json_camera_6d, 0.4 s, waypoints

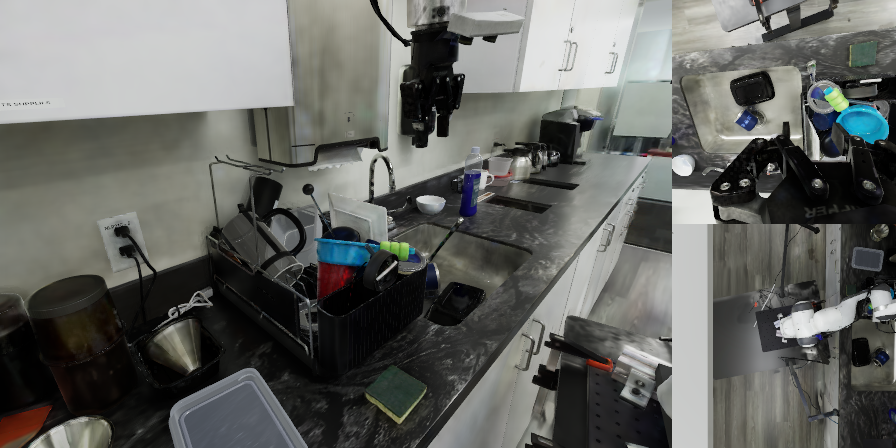R 172 -159 596, 10 89 44, -78 35 -52, 55. Camera 475, -3 -93 -37
{"arm": {"position": [0.172, -0.159, 0.596], "rotation": [0.618, 0.293, -0.730, -0.780, 0.347, -0.521], "gripper": 0.055}}

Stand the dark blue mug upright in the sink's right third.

{"arm": {"position": [0.240, -0.136, 0.714], "rotation": [0.218, 0.287, -0.933, -0.976, 0.056, -0.210], "gripper": 0.044}}
